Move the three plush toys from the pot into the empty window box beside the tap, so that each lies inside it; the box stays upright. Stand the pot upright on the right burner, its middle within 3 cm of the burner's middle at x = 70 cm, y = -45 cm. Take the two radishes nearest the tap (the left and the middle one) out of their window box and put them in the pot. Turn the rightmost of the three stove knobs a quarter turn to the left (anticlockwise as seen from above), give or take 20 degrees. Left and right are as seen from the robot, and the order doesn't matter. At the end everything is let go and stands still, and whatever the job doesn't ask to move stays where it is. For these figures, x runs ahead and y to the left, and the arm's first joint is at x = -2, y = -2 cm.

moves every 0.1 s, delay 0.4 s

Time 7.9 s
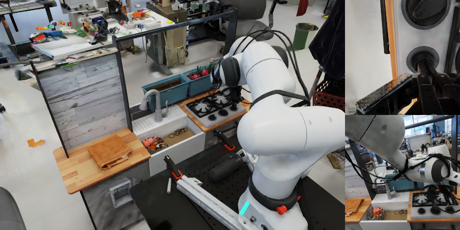C540 R590733548513599507445501583008e569609442

R500501500500432493493
R500501500500431492493
R500501500501433491493
R501501500502441492493
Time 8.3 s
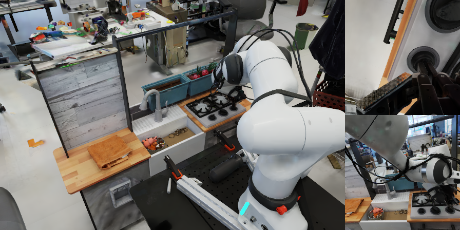C540 R590733549512599509412506547008e573608442

R501501500502447492493
R501501500503457493493
R501502500503465493493
R501502500503476495493
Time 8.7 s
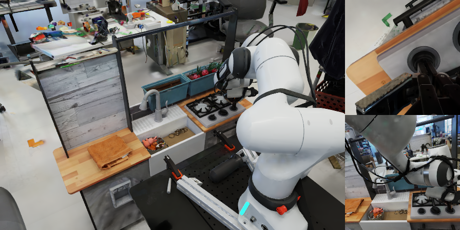C540 R590733549510599513401511492008e577605442

R501502500503485496493
R501500500504490497521
R502499500504493497521
R502499500504494497520
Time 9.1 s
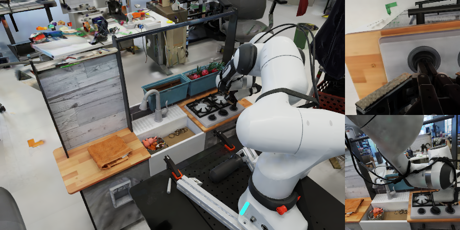C540 R589733549509598515412515455008e580604442

R501499497502494498510
R499499496501494498500
R498500496501495498500
R497500496501495498500
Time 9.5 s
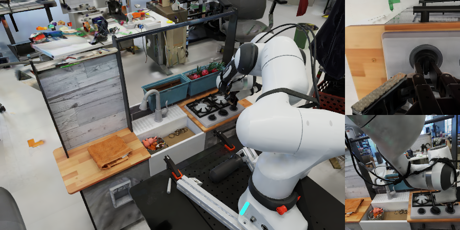C540 R590733550509598518415517450027e581604442

R497500496501495498500
R497500495501496498500
R498500495500497499500
R499500494
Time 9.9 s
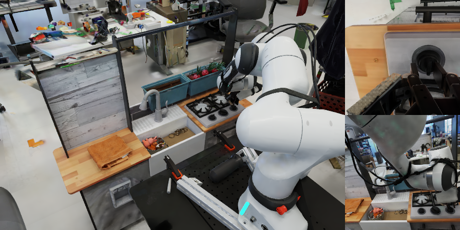C540 R590733550509598519416517449028e581604442

R500500495
R500499496
R500499498
R501498500
